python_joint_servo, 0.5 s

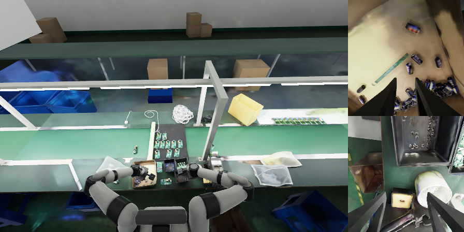R joints -58 62 -80 -128 -14 53 -63, 343 -184 120, 1 -9 -100, 99 11 0, 59. L joints -70 50 -100 -98 -2 19 -43, 359 212 37, 0 0 -100, -93 37 0, 27. Camera -87 -50 1213, 70 0 -71, -1 -100 -1
right.servo_j([-1.018, 1.090, -1.388, -2.238, -0.244, 0.926, -1.092])
right.gripper.move(0.059)
left.servo_j([-1.214, 0.873, -1.742, -1.705, -0.043, 0.328, -0.753])
left.gripper.move(0.027)

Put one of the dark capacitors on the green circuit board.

right.gripper.move(0.060)
left.servo_j([-1.198, 0.867, -1.741, -1.693, -0.050, 0.320, -0.741])
left.gripper.move(0.028)
